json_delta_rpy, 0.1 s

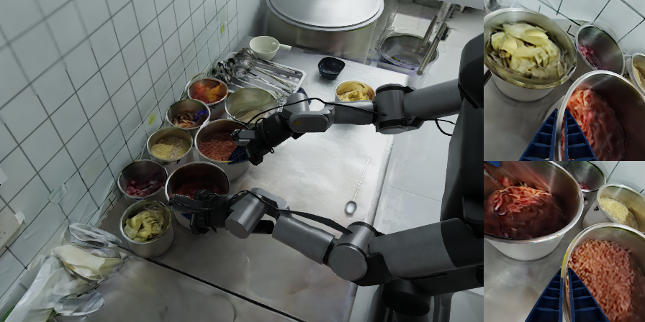R 647 -31 112, 64 37 -68, 67 -70 25, 6. L 691 200 113, 79 -8 -61, 23 -88 42, 9. Camera 283 727 1109, 25 -59 -76, -92 -39 0

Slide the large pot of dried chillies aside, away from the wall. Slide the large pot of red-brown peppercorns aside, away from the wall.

{"right": {"grip": 0.00}, "left": {"grip": 0.00}}
